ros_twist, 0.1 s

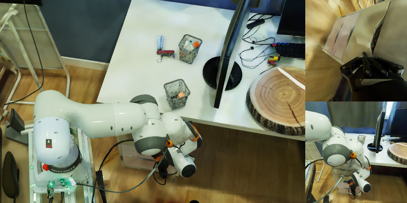R 447 224 -278, -9 77 -63, -14 62 77, 0. Camera 183 -659 1476, 12 55 -83, 98 -21 0

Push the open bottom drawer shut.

twist: {linear: {x: 0.011, y: 0.024, z: -0.001}, angular: {x: 0.00, y: 0.00, z: 0.00}}
gripper: {position: 0.000}
